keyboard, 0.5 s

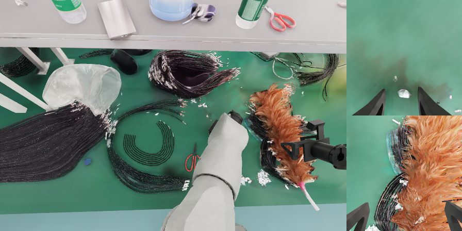R 504 590 158, -13 85 51, 97 0 24, 89. L 248 745 228, 3 100 5, 79 1 -61, 38. Base. Camera 758, 4 91 41, 100 -4 0

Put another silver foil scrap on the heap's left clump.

L> r1 w1 x6
